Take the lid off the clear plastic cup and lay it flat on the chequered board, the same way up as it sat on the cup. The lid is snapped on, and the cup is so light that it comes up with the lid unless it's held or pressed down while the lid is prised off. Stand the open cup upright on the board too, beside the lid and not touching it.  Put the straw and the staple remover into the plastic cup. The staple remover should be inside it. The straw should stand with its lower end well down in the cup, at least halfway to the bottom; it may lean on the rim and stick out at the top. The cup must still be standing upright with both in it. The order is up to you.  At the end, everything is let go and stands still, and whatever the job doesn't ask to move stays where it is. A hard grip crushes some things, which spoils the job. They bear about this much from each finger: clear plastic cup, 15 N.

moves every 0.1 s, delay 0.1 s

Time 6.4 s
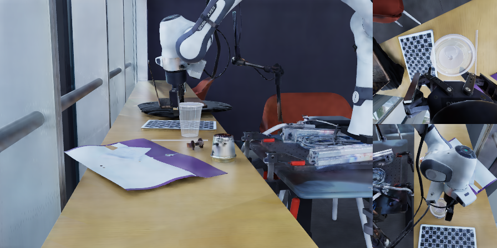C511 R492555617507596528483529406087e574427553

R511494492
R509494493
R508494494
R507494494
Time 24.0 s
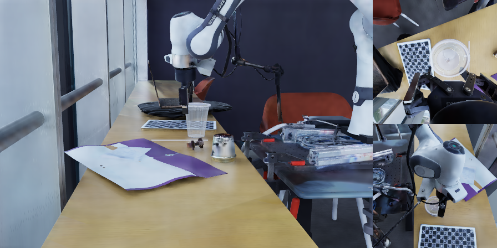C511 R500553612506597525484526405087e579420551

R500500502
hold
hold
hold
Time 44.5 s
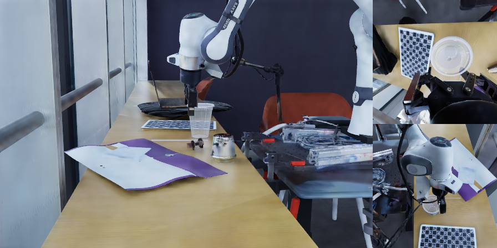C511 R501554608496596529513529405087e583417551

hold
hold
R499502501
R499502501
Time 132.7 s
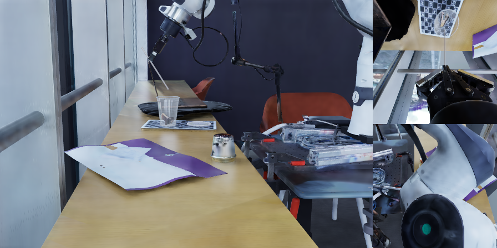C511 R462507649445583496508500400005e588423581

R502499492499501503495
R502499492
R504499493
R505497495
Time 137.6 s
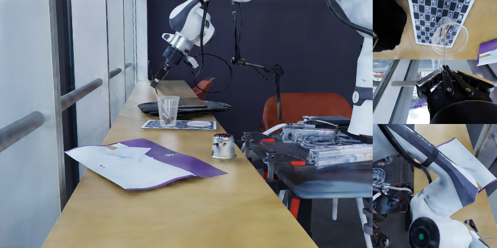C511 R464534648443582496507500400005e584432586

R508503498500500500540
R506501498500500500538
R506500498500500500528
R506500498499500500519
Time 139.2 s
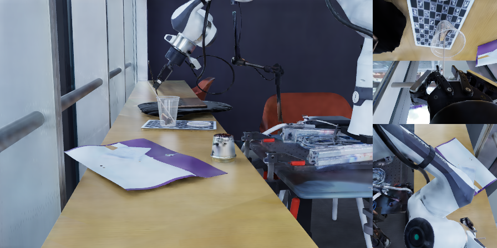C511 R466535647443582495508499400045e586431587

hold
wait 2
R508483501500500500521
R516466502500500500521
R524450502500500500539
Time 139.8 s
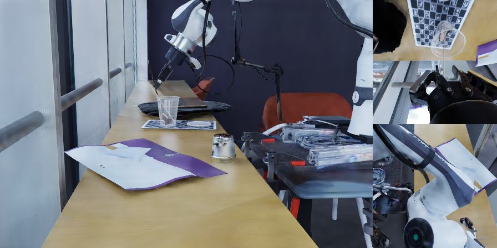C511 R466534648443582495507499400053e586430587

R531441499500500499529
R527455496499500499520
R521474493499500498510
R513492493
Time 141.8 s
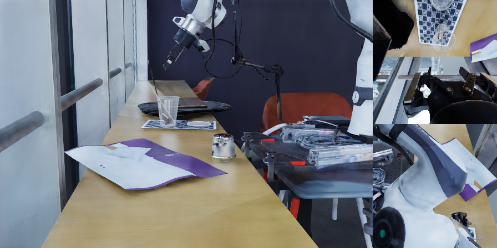C511 R474517648443582495507499400087e594419582

hold
hold
hold
hold
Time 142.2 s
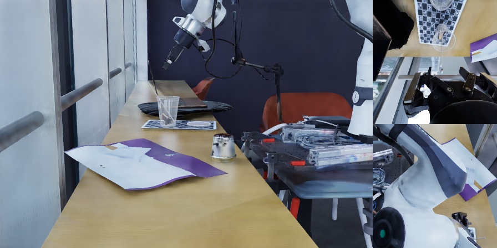C511 R474517648443582495507499400087e594419582

hold
hold
hold
hold
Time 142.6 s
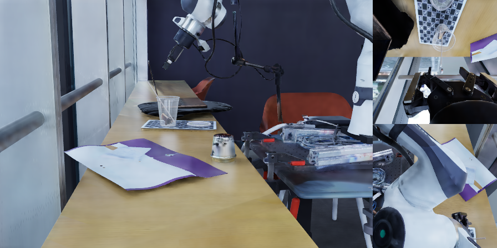C511 R474517648443582495507499400087e594419582

done
